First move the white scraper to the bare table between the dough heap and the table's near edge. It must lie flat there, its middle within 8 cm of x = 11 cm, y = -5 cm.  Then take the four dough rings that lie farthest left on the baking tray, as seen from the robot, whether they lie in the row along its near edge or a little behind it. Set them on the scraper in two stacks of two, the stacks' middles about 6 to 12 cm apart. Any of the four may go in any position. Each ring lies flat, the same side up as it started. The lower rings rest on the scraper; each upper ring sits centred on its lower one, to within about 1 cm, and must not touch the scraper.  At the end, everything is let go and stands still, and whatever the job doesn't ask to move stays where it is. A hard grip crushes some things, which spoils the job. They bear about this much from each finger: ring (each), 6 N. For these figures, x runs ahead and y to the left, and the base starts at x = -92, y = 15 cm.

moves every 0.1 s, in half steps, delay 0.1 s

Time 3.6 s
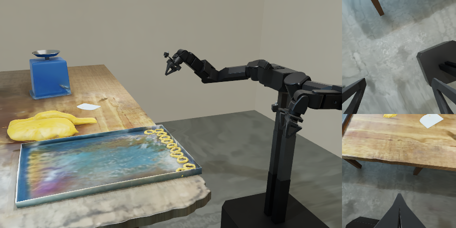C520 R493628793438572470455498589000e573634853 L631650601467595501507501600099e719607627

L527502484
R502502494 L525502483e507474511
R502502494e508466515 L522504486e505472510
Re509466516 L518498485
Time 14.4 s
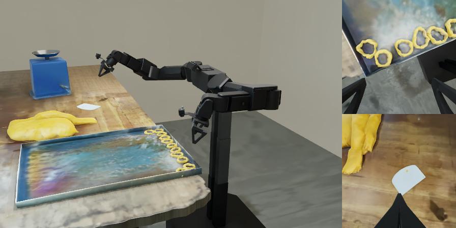C520 R383628783438572469455499590000e465628846 L526651588469595502506500600099e611603618

B523495500
B523495500
B523494500
B523494500
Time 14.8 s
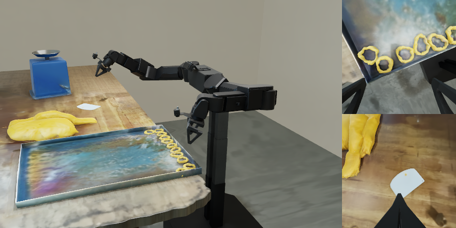C520 R379628783438572469455499590000e460628845 L521651588469595502506500600099e606603618

B523494500
B523495500
B518496500
B513497500
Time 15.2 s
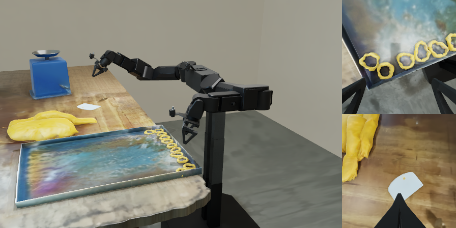C520 R374628782438572469455499590000e456628845 L516651587469595502506500600099e602603617

B509498500
B506499500
hold
hold
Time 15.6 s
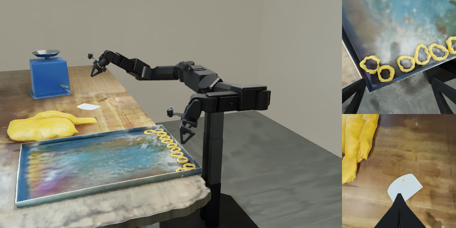C520 R372628782438572470455499590000e454628845 L515651587469595502506500600099e600603617

hold
R493514502501502496500
R489530503502506494500
R480554504501510490500
R472576503503514484500e489502484
R470588501506514483500e485500480
R475588500508512482500
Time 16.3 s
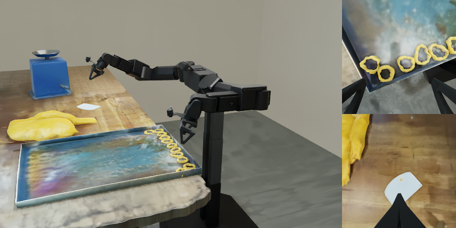C520 R368639784441577477463500593000e453628843 L515651587469595502506500600099e600603617

R474576502503512484500
R474578502503514484500
R473588506506514483500
R473598504506514481500
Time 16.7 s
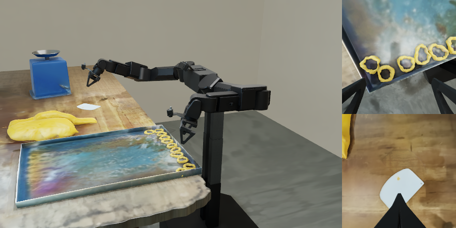C520 R363648784445582482472502596000e450629838 L515651587469595502506500600099e600603617

R475598506506516483500
R479588506505514485500
R484580505505510485500e485506470
R485568506504510487500e486502472
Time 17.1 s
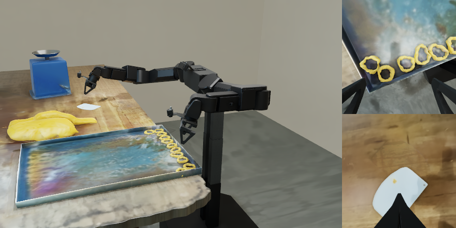C520 R358662785451586488480502598000e447631832 L515651587469595502506500600099e600603617

R489554507506508489500
R487534500502506494500
R492528499502506494500
R494528500502504494500
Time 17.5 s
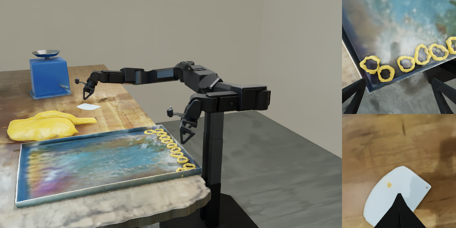C520 R356669786455589492485502599000e445632829 L515651587469595502506500600099e600603617

R494526498
R494526500501504496500
R496528499502504494500
R497530497502502494500e493496483
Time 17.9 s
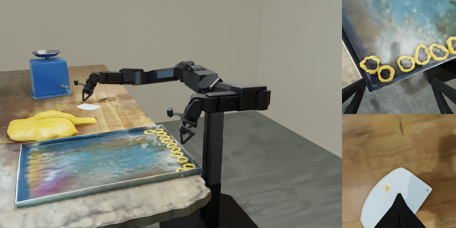C520 R355672786457590493487502599000e444632827 L515651587469595502506500600099e600603617

R498524499e494494487
R497510501
R496498499
R497500497
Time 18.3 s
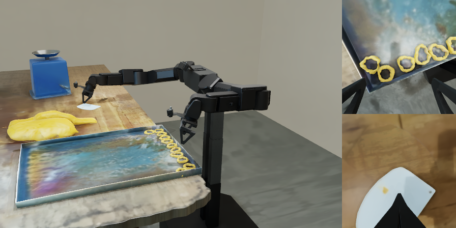C520 R355675786458591494488501599000e444631826 L515651587469595502506500600099e600603617

R497502497
R499502497
R499502496
R499502496
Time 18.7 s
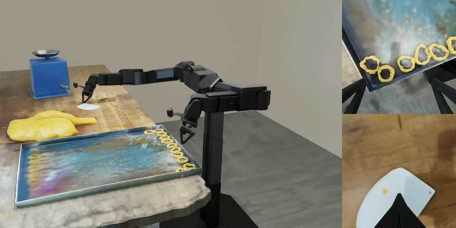C520 R354675786458591494488501599000e444631825 L515651587469595502506500600099e600603617

R499502496
hold
hold
hold
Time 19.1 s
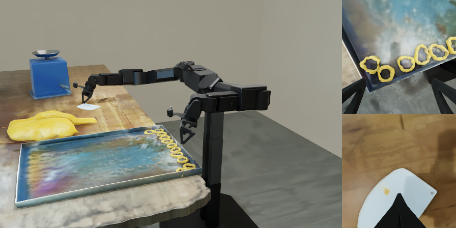C520 R354675786458591493488501599000e444631825 L515651587469595502506500600099e600603617

R499506502
R499512504
R501514504
R503518503
R503524503
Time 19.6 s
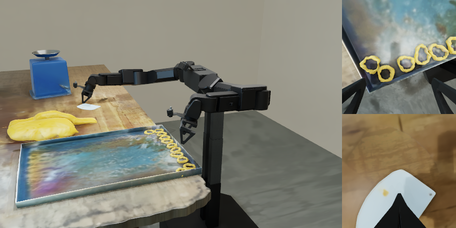C520 R354675786457590493488501599000e444631825 L515651587469595502506500600099e600603617

R503522503
R505526504
R506530502
R508534503
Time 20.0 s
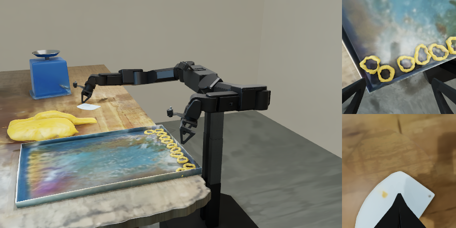C520 R353675787456589493488501599000e444632825 L515651587469595502506500600099e600603617

R508536501
R508536501
R508534501
R508534501
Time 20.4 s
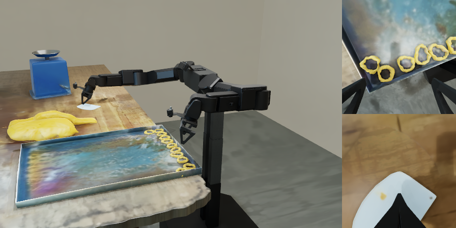C520 R353677787456590494488501599000e444632825 L515651587469595502506500600099e600603617

R508534501
R508534501
R509536499
R509536499
